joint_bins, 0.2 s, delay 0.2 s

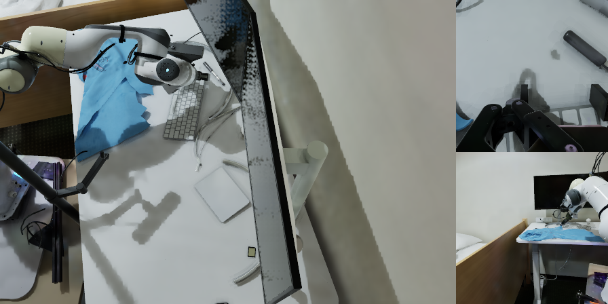R joints -44 50 -32 -74 70 125 88, 718 425 11, 14 59 -79, 98 -17 5, 69. Camera 897 -507 1156, -3 46 -89, 100 5 -1

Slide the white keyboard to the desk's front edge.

129 124 124 122 122 126 128 204
